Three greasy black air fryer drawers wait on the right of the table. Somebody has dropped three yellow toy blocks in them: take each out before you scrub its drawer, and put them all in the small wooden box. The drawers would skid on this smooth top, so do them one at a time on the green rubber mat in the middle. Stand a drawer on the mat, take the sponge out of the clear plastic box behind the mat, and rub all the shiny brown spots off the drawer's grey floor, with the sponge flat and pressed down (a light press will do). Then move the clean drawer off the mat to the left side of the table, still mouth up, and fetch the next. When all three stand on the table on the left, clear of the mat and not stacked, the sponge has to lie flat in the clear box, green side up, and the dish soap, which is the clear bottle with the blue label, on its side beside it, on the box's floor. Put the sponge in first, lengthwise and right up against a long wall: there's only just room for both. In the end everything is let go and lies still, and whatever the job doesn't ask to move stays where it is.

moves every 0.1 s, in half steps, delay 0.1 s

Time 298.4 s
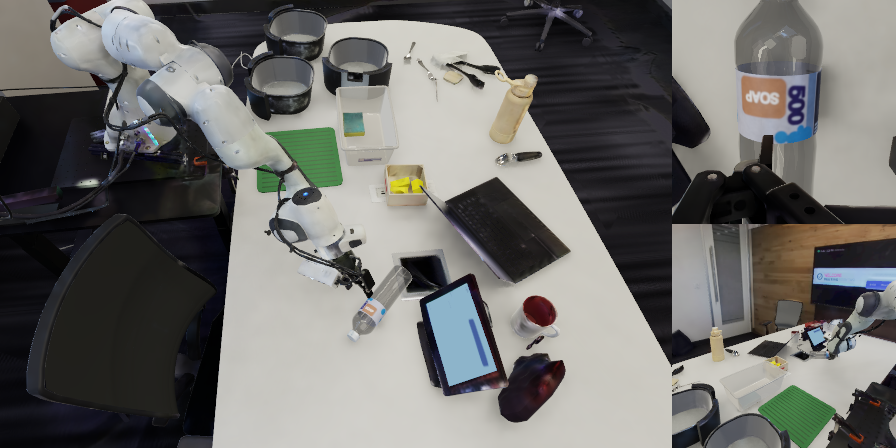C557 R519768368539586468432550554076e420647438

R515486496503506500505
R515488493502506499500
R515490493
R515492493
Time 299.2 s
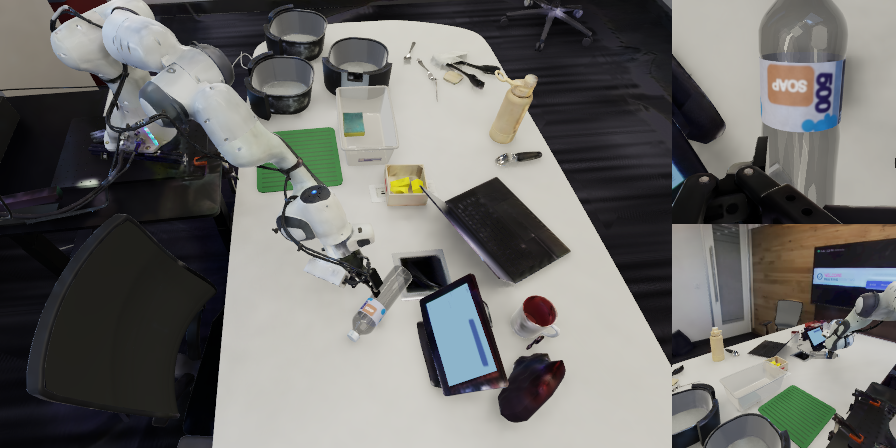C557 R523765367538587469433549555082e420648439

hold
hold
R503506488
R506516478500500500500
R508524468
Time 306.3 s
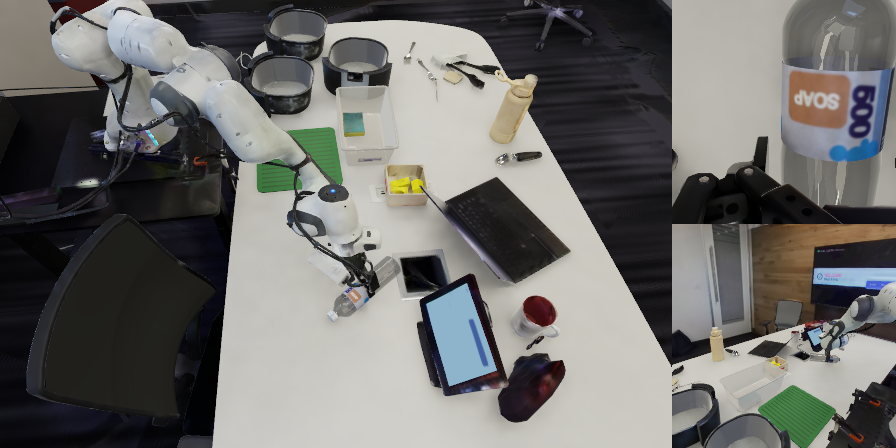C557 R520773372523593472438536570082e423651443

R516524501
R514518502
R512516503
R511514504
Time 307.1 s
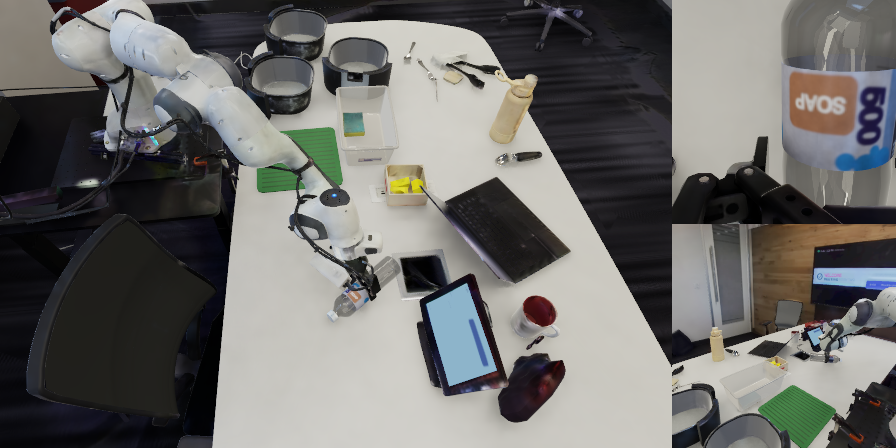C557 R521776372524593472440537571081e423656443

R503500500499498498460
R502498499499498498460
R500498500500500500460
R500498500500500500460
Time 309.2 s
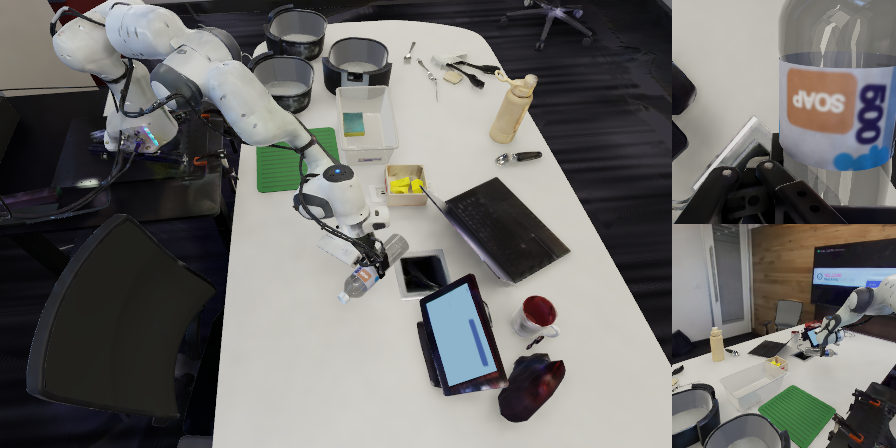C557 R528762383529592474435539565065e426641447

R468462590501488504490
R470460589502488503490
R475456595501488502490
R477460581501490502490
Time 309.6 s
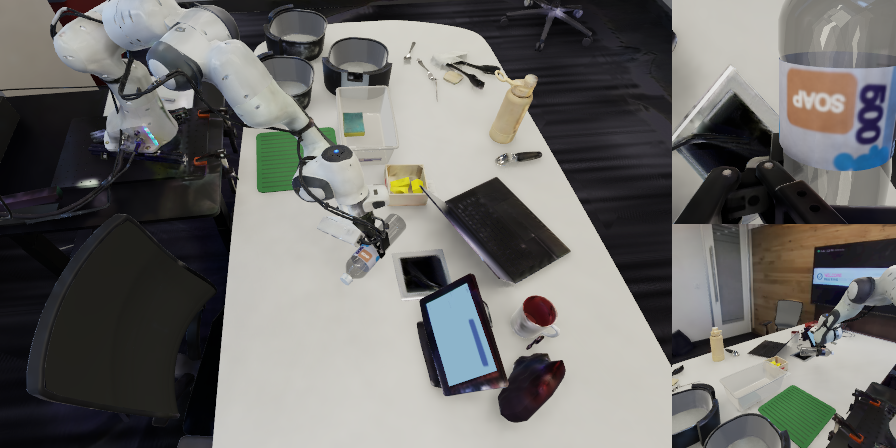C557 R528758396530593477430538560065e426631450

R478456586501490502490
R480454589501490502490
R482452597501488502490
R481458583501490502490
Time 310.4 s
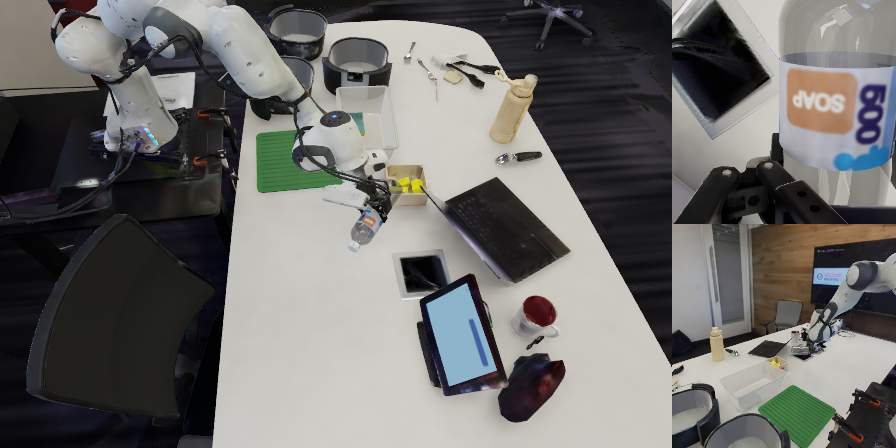C557 R530749419533593482422538550065e426618459

R481460583500492500490
R480462586500490500490
R482462592500488500490
R483466579500492500490
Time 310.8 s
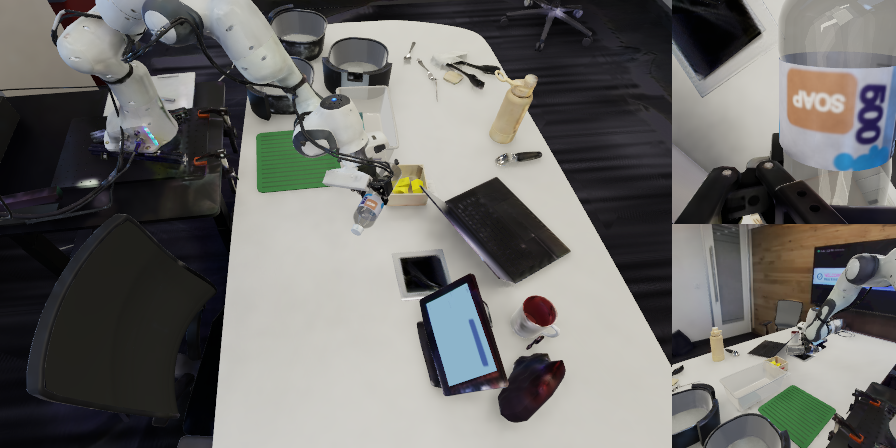C557 R531744433535592484419538544065e426613464

R484468583499492498490
R483468586499490498490
R484468593499488498490
R483472576499492498490
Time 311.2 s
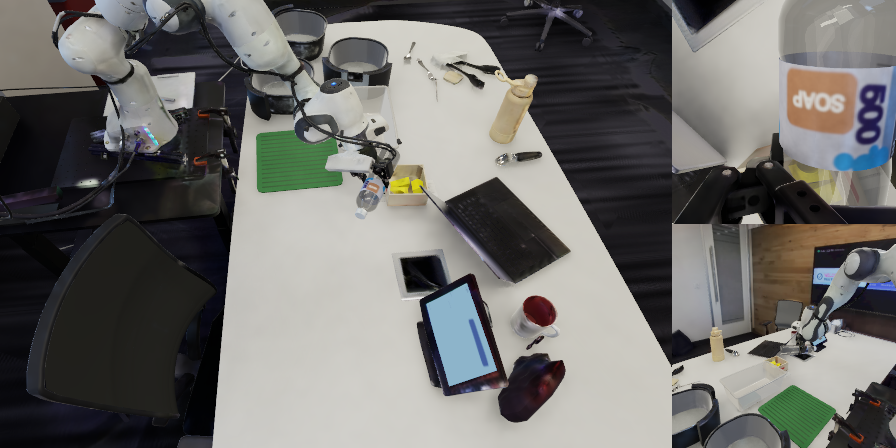C557 R533742444536592487417539539065e426609468

R483472576499492498490
R483474579498490497490
R484474588498488497490
R483478573499492498490
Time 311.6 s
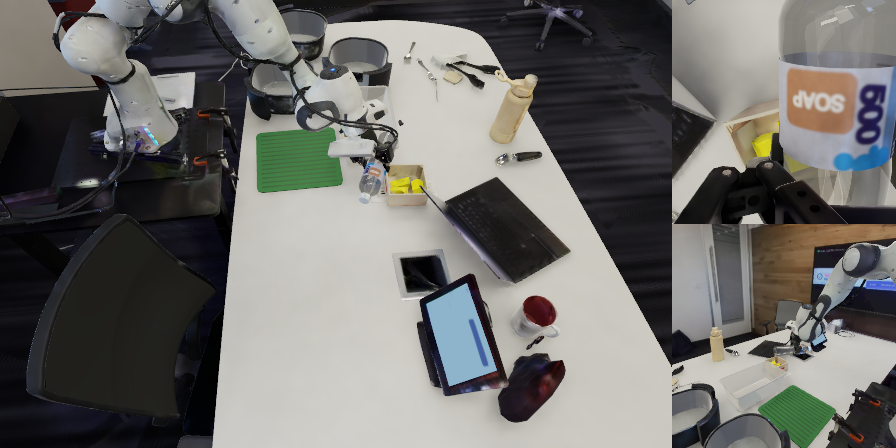C557 R534739456538592489415540534065e426607473

R485478575499492498490
R486480577498490497490
R486480584498488497490
R485484572498490497490
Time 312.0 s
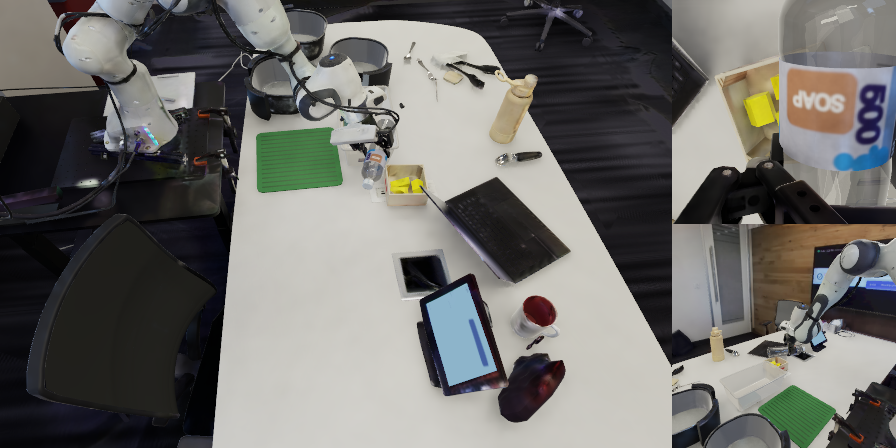C557 R535738469540591492413541528065e426605478

R485484575498490497490
R486486577498490497490
R489488584498490497490
R488488570498492497490
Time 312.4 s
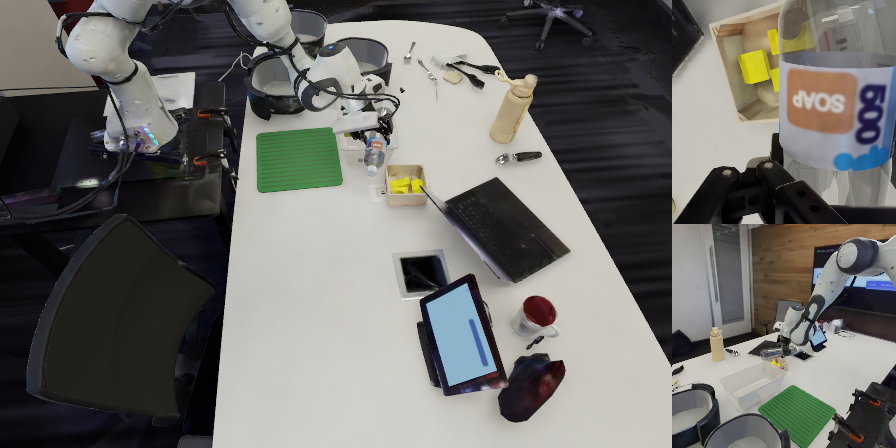C557 R536737481542591494412542521065e427605484

R489490574498492497490
R490492576498490497490
R492494585498488494490
R493494569499490496490
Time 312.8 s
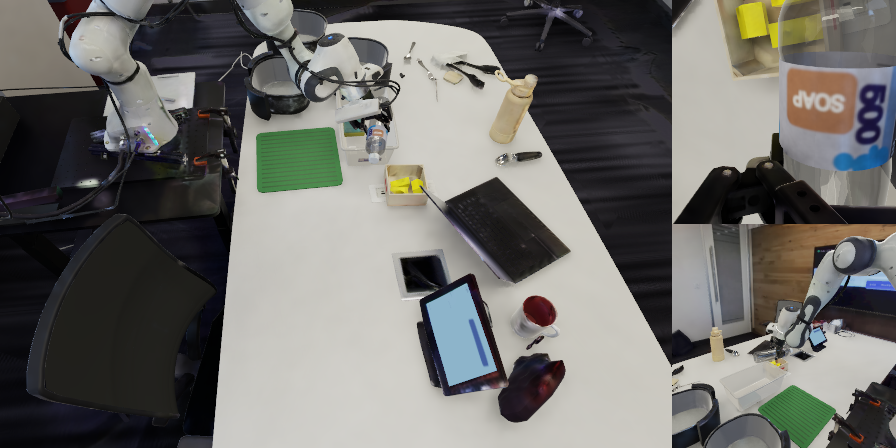C557 R537736494543590496411544515065e427605490

R492498572499490496490
R495502575499490496490
R498502582498490494490
R499504571498492494490
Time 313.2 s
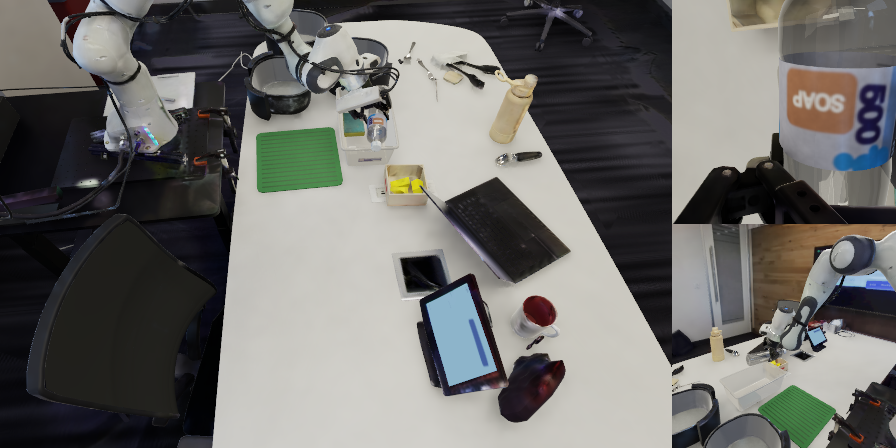C557 R537736506545589498411545509065e427605496

R503506573498490494490
R508506569498490494490
R512506564498492494490
R511506557498492494490
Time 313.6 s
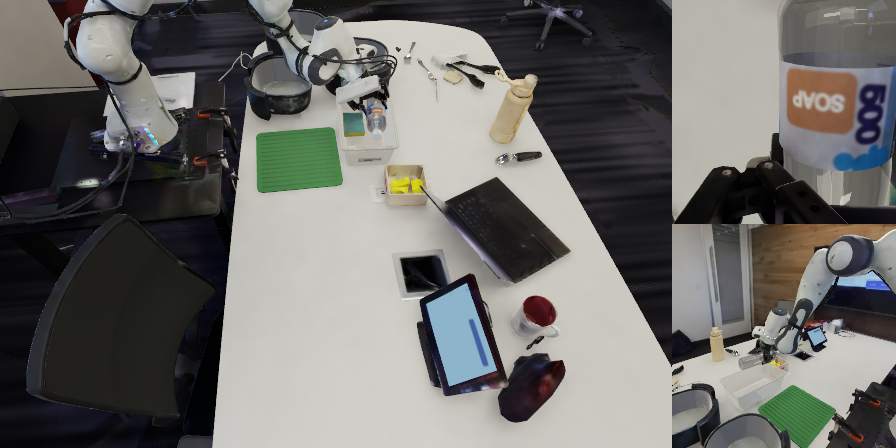C557 R537736519547588501412547502065e427606503

R511504547499494496490
R509504538499496496490
R509504528
R507504522499498496490
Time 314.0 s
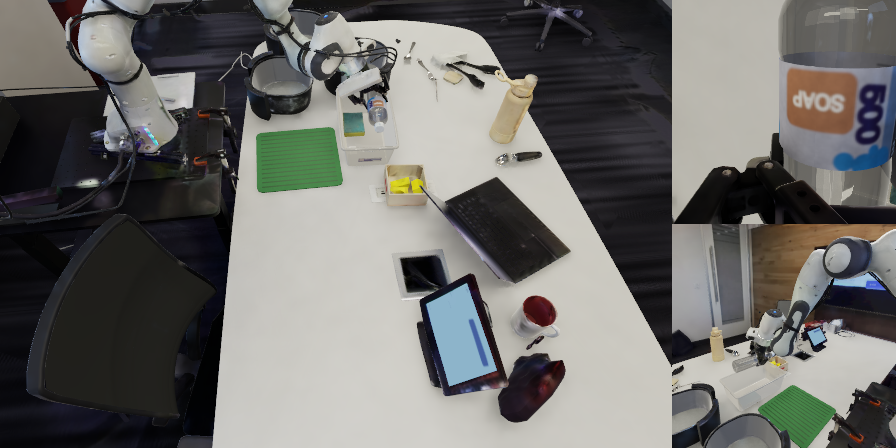C557 R538736526548588502412548499065e427607507

R506504518
R506504518498498497490
R506504518
R505504519
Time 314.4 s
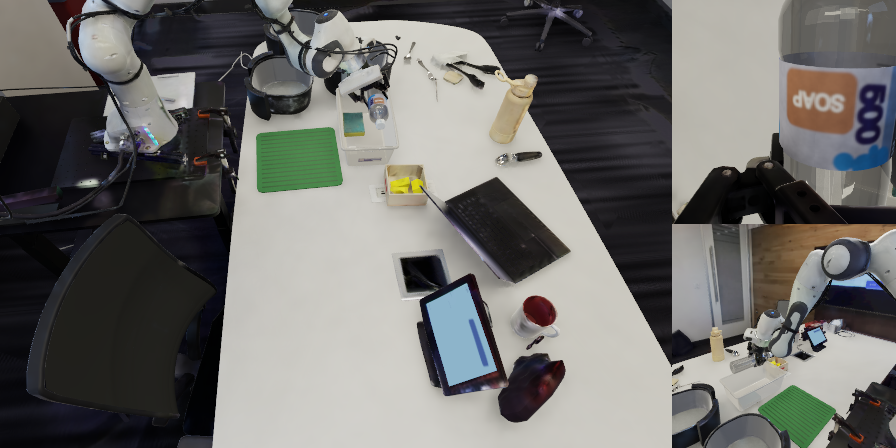C557 R538736529549587502413549497065e427608508

R504506512500500497490
R502506506
R503504500
R503504498
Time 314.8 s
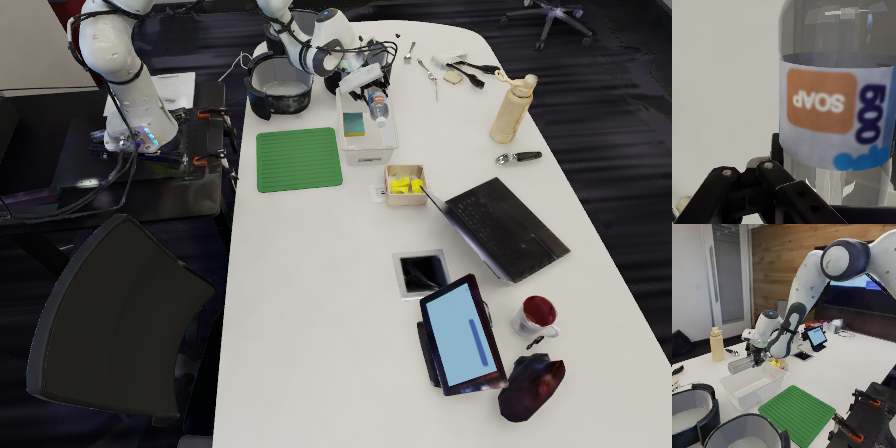C557 R538737531549587503413549496065e427608509

hold
hold
hold
hold
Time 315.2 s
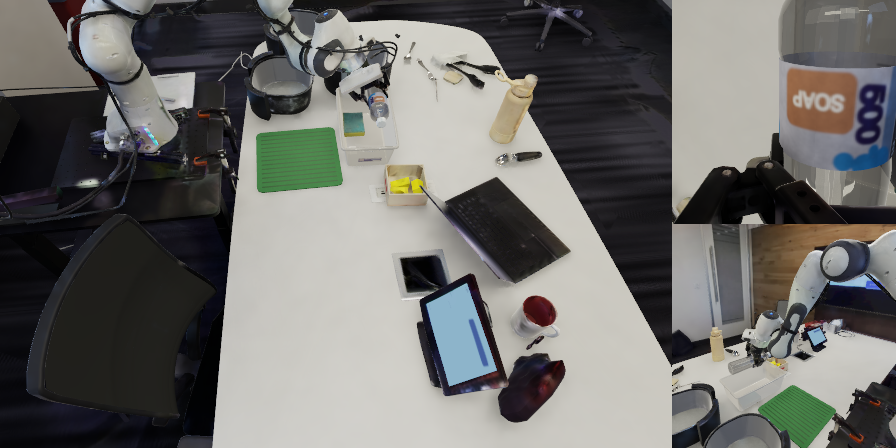C557 R539737531549587502413549496065e427609509

hold
hold
hold
hold
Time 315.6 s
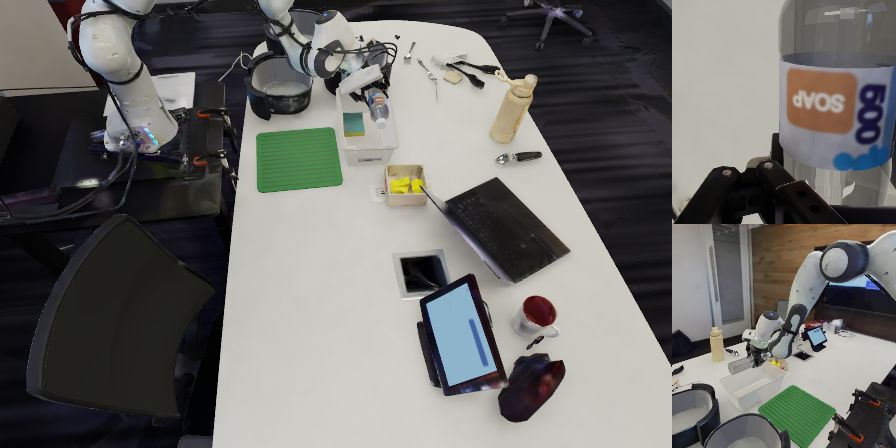C557 R539737531550587502413550497065e428609509

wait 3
R497524500
R496548501
R494576502
R492596503500498500490
R498588504
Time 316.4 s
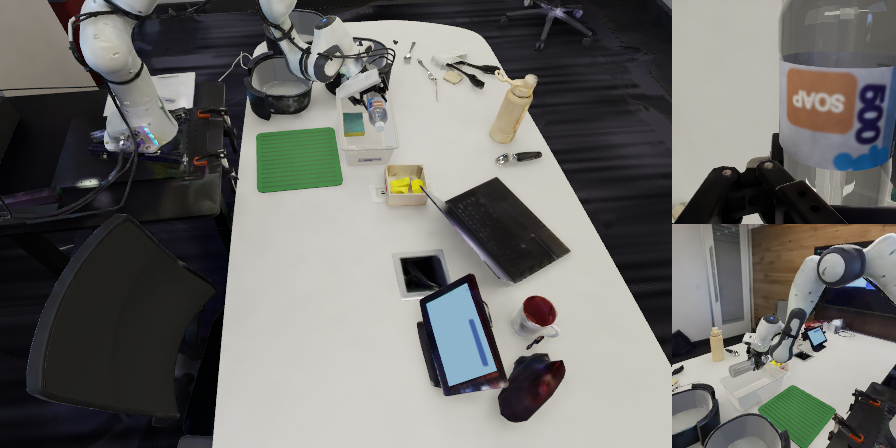C557 R537745531549587502413549496065e429614512

R501590504
R505590504
R507570502
R511568501
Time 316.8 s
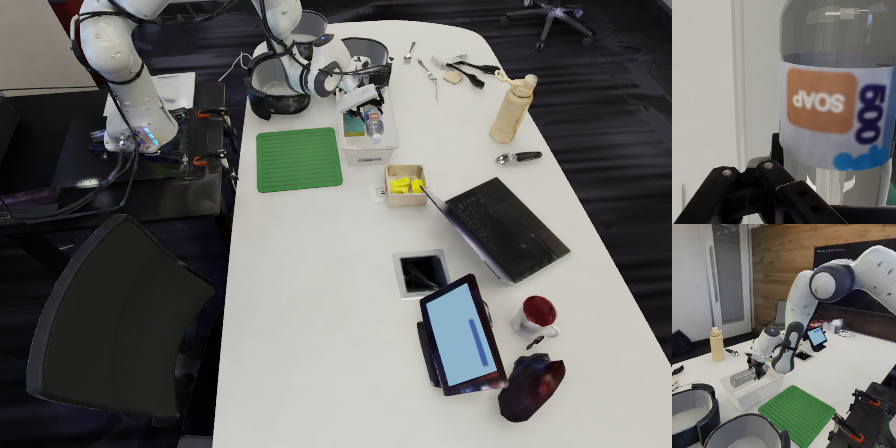C557 R535758531549587503413549495065e432623514

R514564502502500499490
R517562499
R517560499
R519558498
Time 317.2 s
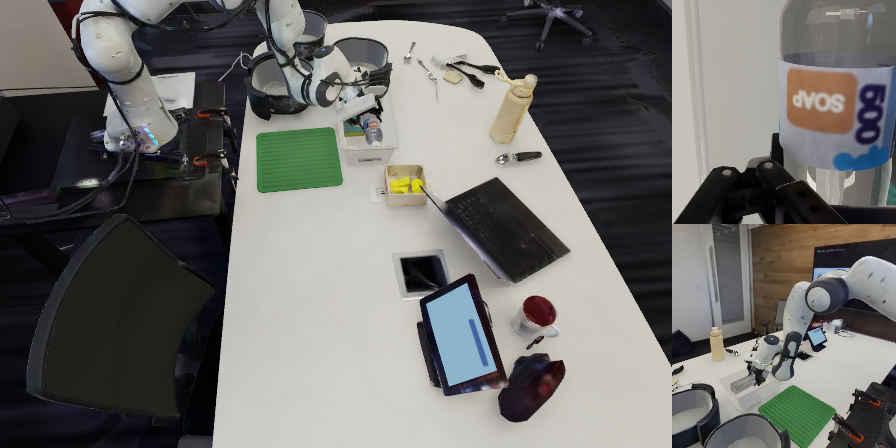C557 R536767532548587503413548493065e434631516

R519556498
R518540497
R515524496
R510514493
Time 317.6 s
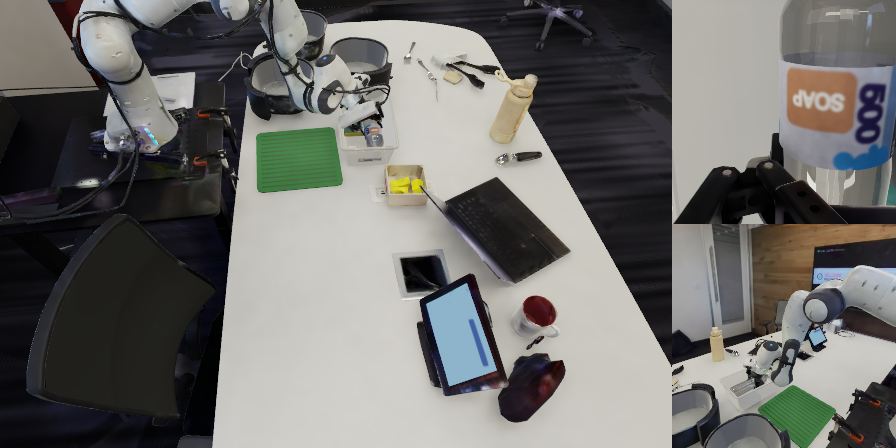C557 R537772532549587503413549493065e435637516

R505510494
R504508492
R501508492
R501508492500504500514
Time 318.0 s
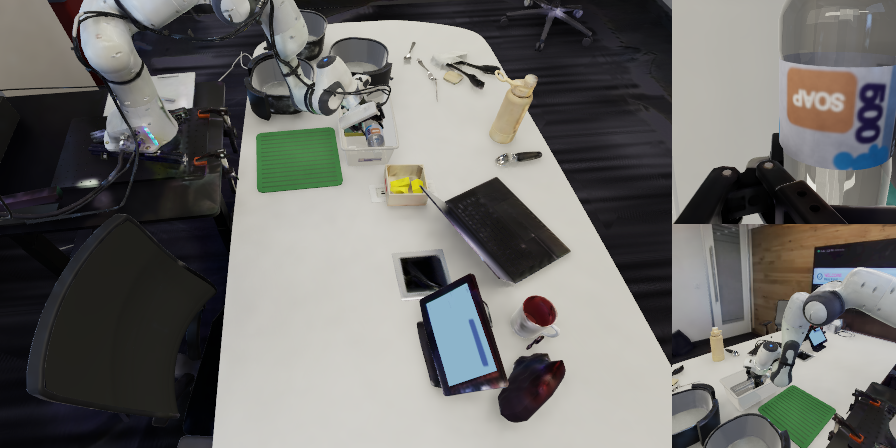C557 R538773532549587503413550495065e436639516

R501506494500502500512
R502502499500500500512
R501500502500498500507
hold
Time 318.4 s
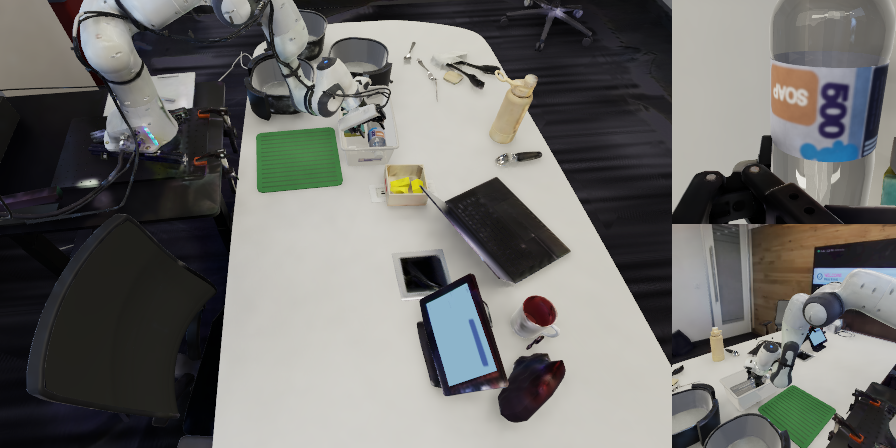C557 R538774531549587503413549496077e436639516

hold
hold
hold
hold
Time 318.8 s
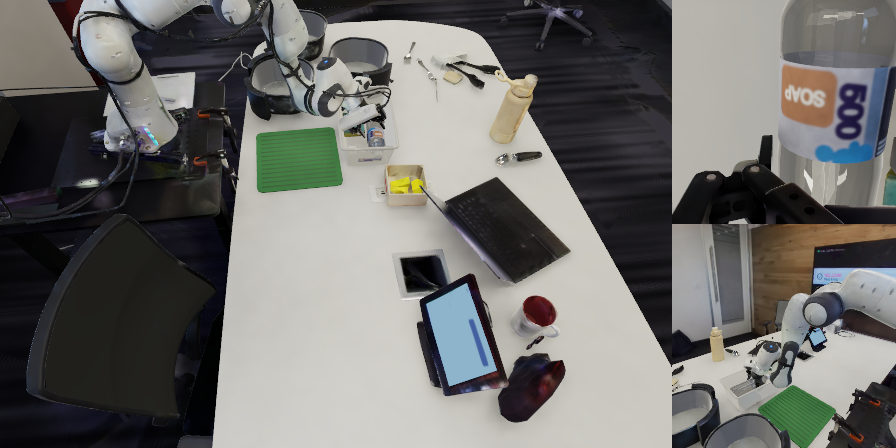C557 R538774531550587503413550495077e436639516

hold
hold
hold
hold
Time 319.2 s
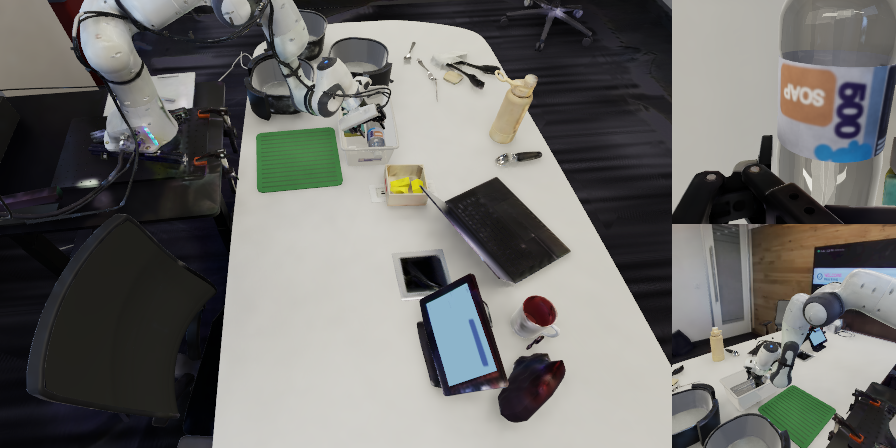C557 R538774531549587503413549495077e436639515

R489482499
R479464499
R468446497
R454430493
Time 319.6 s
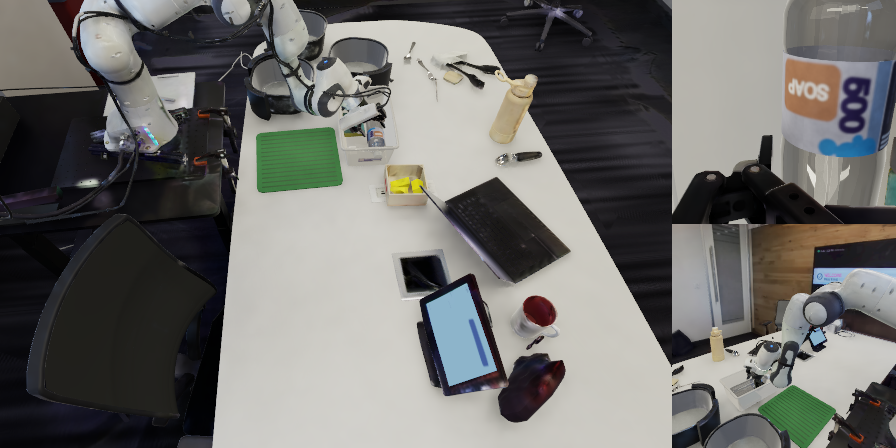C557 R538773532550586504414550496077e436638515

R440404491496500508500
R430384488494500515500
R419360487493500520506
R409346484494500528506
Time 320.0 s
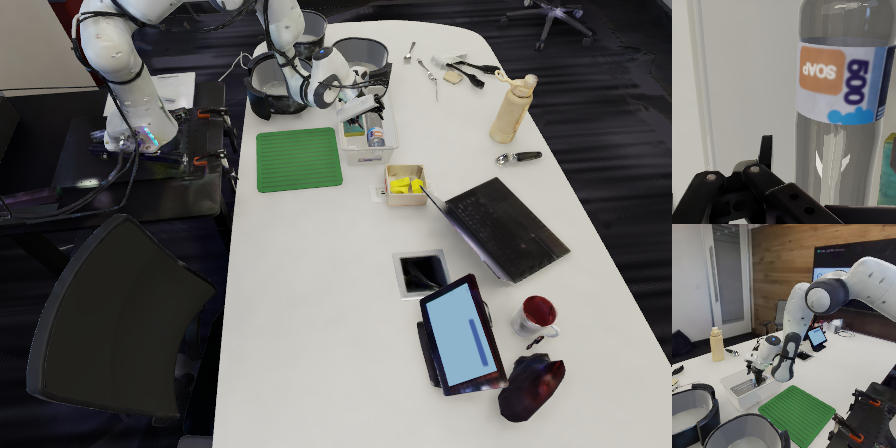C557 R536762533550587505413550496077e433628515

R419380484494500525508
R414380480494498525500
R410382478494498528500
R413396482492498526500
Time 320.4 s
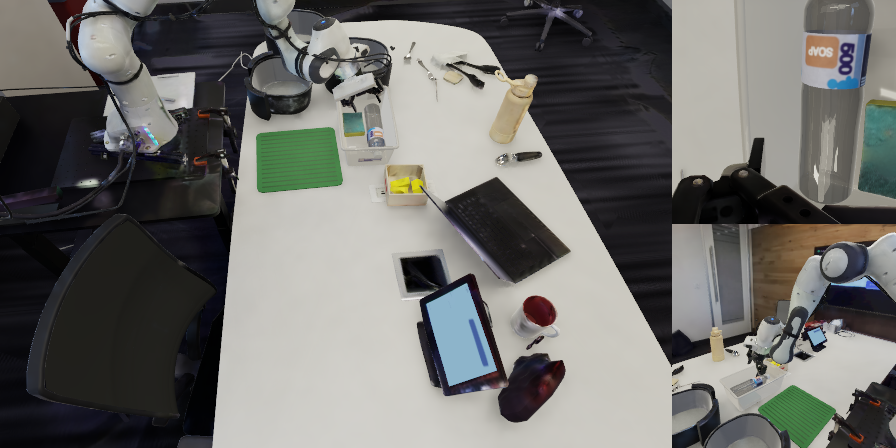C557 R530744533541591505409541496086e428609506

R423402481493500523500
R437434480493500518500
R447466483494500512500
R456490486496502508500
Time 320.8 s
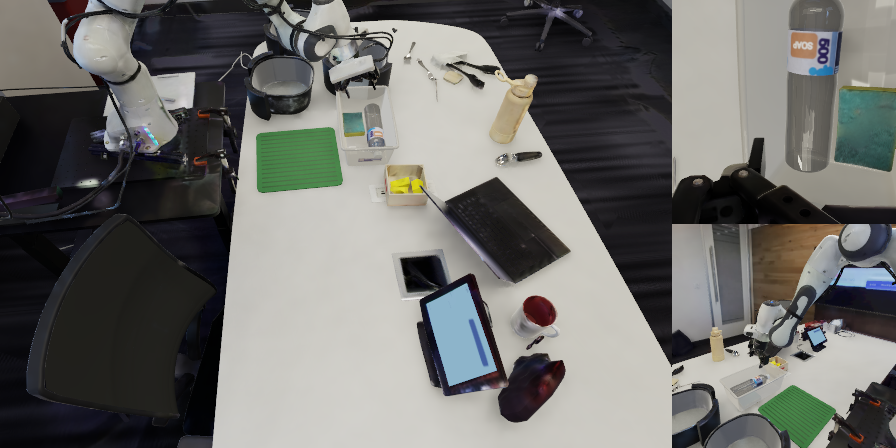C557 R524730532534594504406534495086e422597499

R462504487496502508500
R467504487498502507500
R473500488496502505500
R479496489
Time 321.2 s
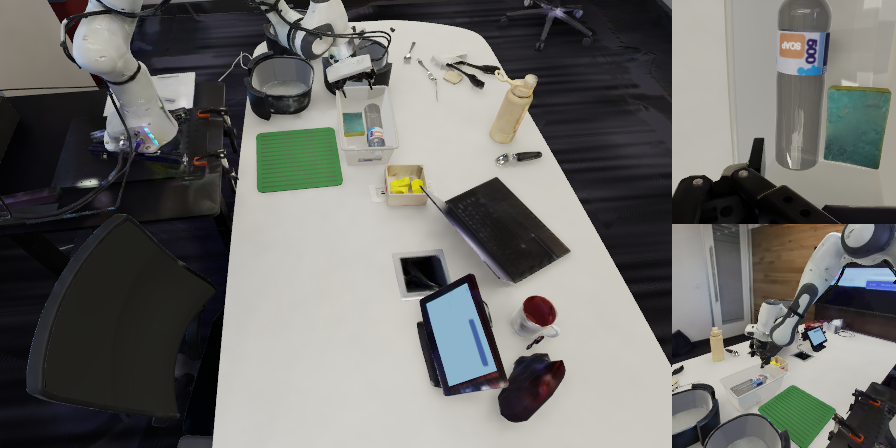C557 R521730531532595504405532494086e420596498

R484492492
R491492495
R498496497
hold
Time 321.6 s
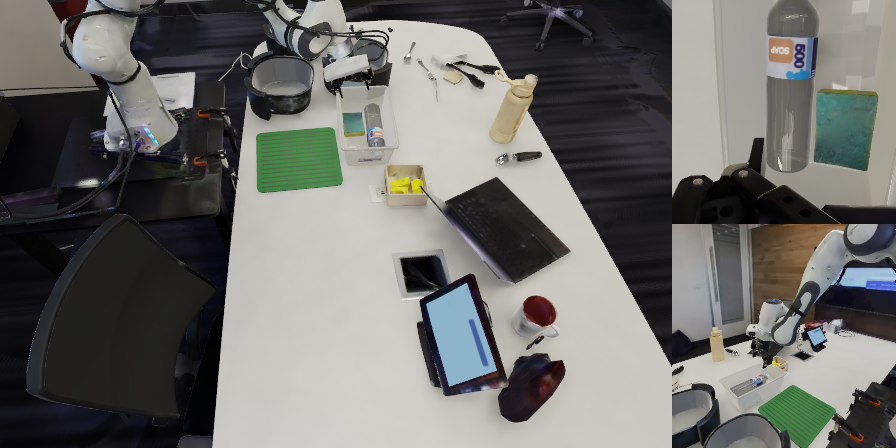C557 R519729530530595502405530494086e419594498

R503502500
R504504502
R504504502
R504504502
R504504502
R504504502
R504504502
R504504502
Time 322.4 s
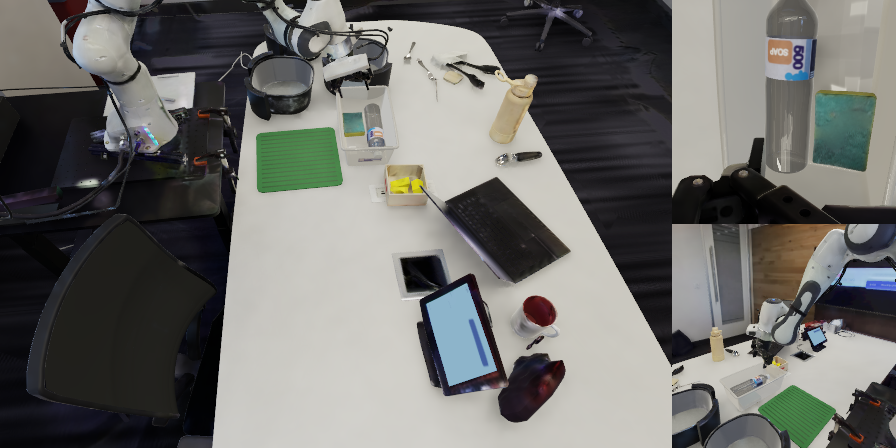C557 R519729530530595502405530494086e419594498

R504502502
R504502502
R504502502
R504502502
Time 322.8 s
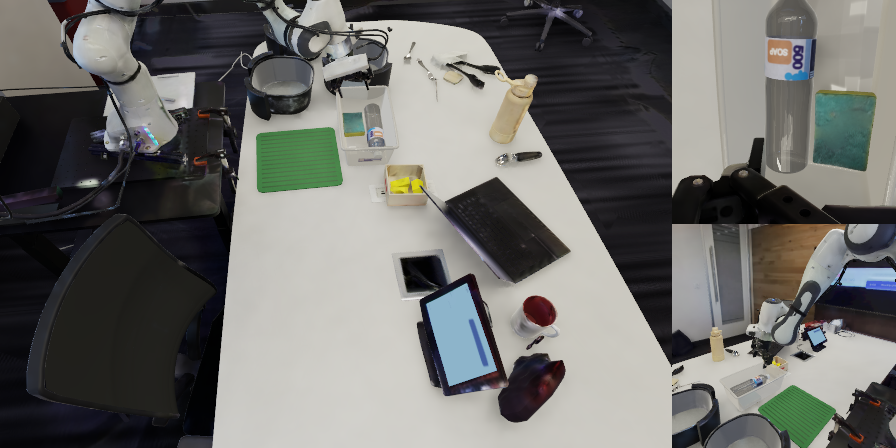C557 R518729530530595502405530495086e419594499

R504502502
R506502501
R506500501
R506500501
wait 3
